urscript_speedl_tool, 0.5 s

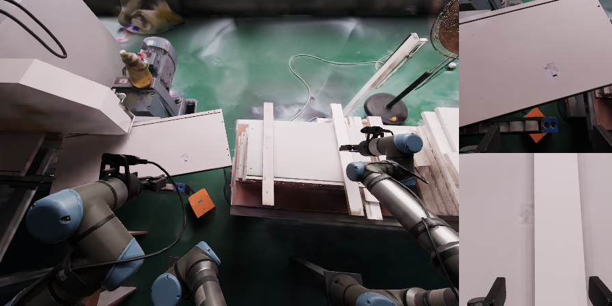R 591 869 382, -6 93 35, 99 9 -7, 80. L -287 558 162, 3 87 49, 99 3 -10, 88. Camera 1150, -4 92 40, 100 4 0

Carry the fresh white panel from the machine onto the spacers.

speedl(in_tool([0.026, -0.109, -0.092, 0.74, -0.81, 0.35]), a=5) # right
rq_move(40) # right
speedl(in_tool([0.000, 0.000, 0.000, 0.00, 0.00, 0.00]), a=5) # left
rq_move(0) # left
